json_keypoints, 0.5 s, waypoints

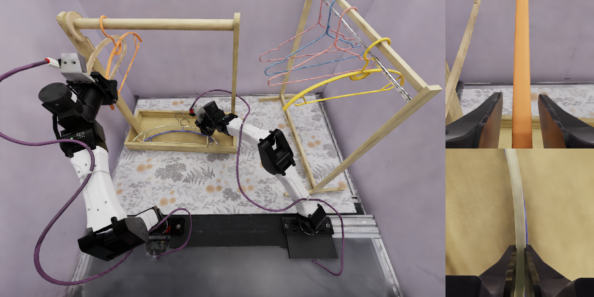R 456 145 58, 39 66 -64, 88 -47 5, 6. L 363 392 456, 100 -2 6, -2 -100 2, 27. Camera -128 24 850, 52 2 -86, 0 -100 -2
{"right": {"points": [410.0, 65.7, 135.4, 444.8, 151.1, 57.4, 468.1, 138.8, 58.8]}, "left": {"points": [243.0, 394.2, 448.9, 362.3, 368.5, 456.2, 363.2, 415.8, 455.1]}}

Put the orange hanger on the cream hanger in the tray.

{"right": {"points": [412.1, 58.3, 114.5, 445.6, 139.3, 31.9, 463.2, 129.7, 32.1]}, "left": {"points": [243.5, 394.2, 455.4, 363.0, 382.1, 464.8, 363.3, 402.1, 464.9]}}
